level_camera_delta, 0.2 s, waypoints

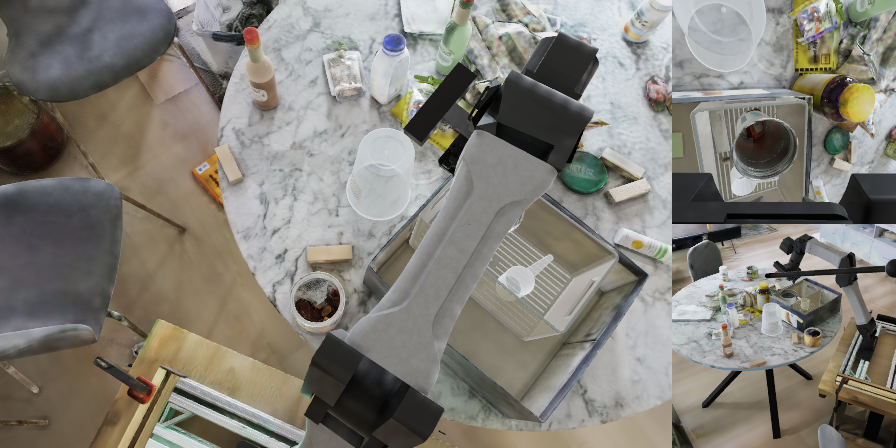R 231 532 247, 19 93 33, 64 -37 68, 37. Camera 749, 0 94 35, 100 0 0

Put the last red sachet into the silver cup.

R495502494497500501501
